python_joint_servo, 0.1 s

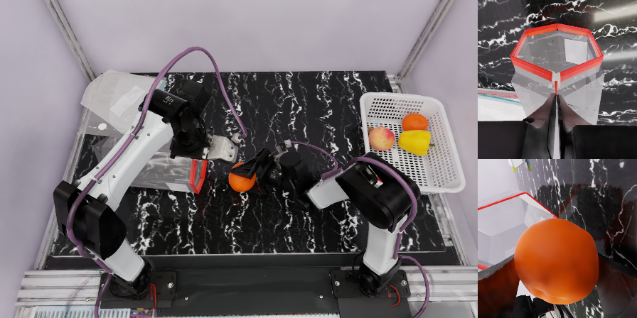R joints 38 109 37 48 -16 77, 299 31 54, 52 76 -40, -14 -38 -91, 76. L joints -29 93 93 -78 6 73, 290 167 201, 14 -19 -97, -96 21 -18, 2. Camera -166 45 941, 51 -1 -86, -1 -100 0
right.servo_j([0.664, 1.907, 0.646, 0.835, -0.277, 1.349])
right.gripper.move(0.076)
left.servo_j([-0.508, 1.621, 1.618, -1.357, 0.098, 1.282])
left.gripper.move(0.002)

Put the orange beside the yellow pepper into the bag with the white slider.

right.servo_j([0.728, 2.040, 0.695, 1.118, -0.299, 1.328])
right.gripper.move(0.052)
left.gripper.move(0.000)
